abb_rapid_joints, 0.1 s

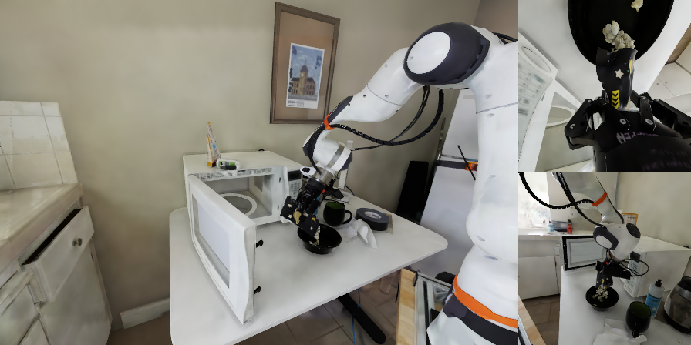R joints -27 17 -3 -128 47 128 -114, 497 -152 137, 21 52 -83, -77 61 19, 62. Camera 190 527 544, 58 -76 -29, -79 -61 3
MoveAbsJ [-26.7,16.6,-2.8,-128.0,46.7,128.4,-113.7], vmax, fine, tool0;
g_MoveTo 62.2;

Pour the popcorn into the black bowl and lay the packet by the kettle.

MoveAbsJ [-32.3,17.2,-2.2,-130.0,60.6,125.7,-124.6], vmax, fine, tool0;
g_MoveTo 23.2;
